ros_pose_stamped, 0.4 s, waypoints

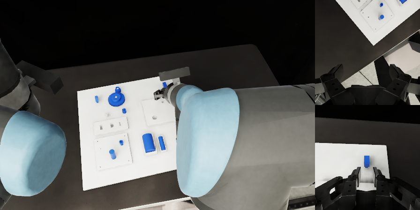R 695 -97 45, 70 12 -71, 17 -99 0, 24. L 403 219 273, -4 2 -100, -54 -84 0, 85. Camera 144 -13 756, 57 -4 -82, -9 -100 -1
right_pose: {position: {x: 0.6951, y: -0.0965, z: 0.0451}, orientation: {x: -0.921, y: -0.080, z: -0.380, w: 0.032}}
right_gripper: {position: 0.0236}
left_pose: {position: {x: 0.4035, y: 0.2188, z: 0.2734}, orientation: {x: -0.960, y: 0.280, z: 0.022, w: 0.005}}
left_gripper: {position: 0.0849}

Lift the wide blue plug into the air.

right_pose: {position: {x: 0.7119, y: -0.0936, z: 0.0324}, orientation: {x: -0.920, y: -0.081, z: -0.382, w: 0.032}}
left_pose: {position: {x: 0.5471, y: 0.1602, z: 0.1991}, orientation: {x: -0.993, y: 0.090, z: 0.081, w: -0.003}}
